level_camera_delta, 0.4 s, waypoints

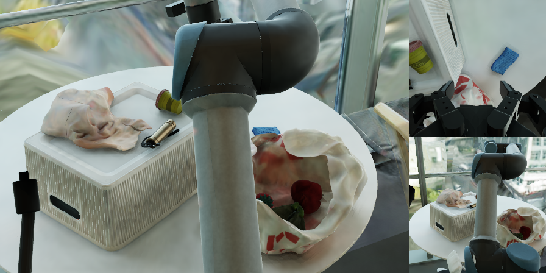R 25 697 1373, 22 96 -16, 75 -6 65, 74. Camera 939, 0 55 84, 100 0 0

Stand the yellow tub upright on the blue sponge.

R382494448492464483493
